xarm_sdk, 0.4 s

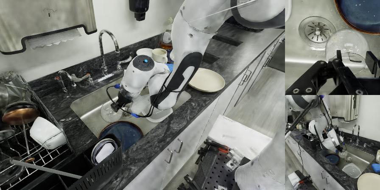R 618 57 -13, 42 -3 -91, 7 100 0, 45. Camera 194 445 565, 45 -61 -66, -79 -62 3
arm.set_servo_cartesian([617.7, 57.0, -13.5, 180.0, 25.0, 176.2])
arm.set_gripper_position(435)

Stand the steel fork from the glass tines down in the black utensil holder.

arm.set_servo_cartesian([617.7, 56.7, -13.4, 180.0, 25.0, 176.3])
arm.set_gripper_position(21)
